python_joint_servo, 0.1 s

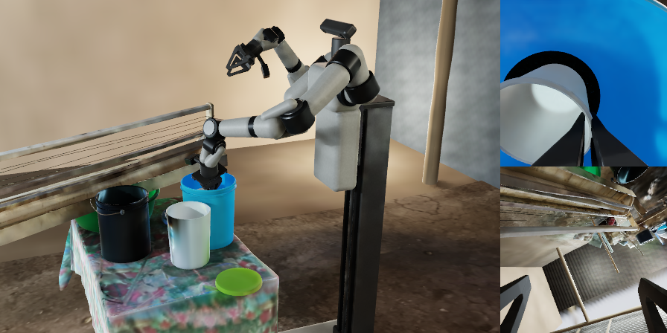R joints 46 68 126 -140 26 -41 -85, 283 -257 521, 80 4 -60, 28 86 43, 89. L joints -58 17 -69 -83 42 61 -35, 419 -35 162, -14 -35 -93, -90 -34 27, 4. Camera 880 1716 912, -30 -89 -34, -95 32 0
right.servo_j([0.808, 1.185, 2.198, -2.450, 0.457, -0.711, -1.476])
right.gripper.move(0.089)
left.servo_j([-1.008, 0.298, -1.196, -1.449, 0.738, 1.059, -0.608])
left.gripper.move(0.004)

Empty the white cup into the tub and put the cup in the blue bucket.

left.servo_j([-0.989, 0.292, -1.209, -1.431, 0.713, 1.040, -0.594])
left.gripper.move(0.000)
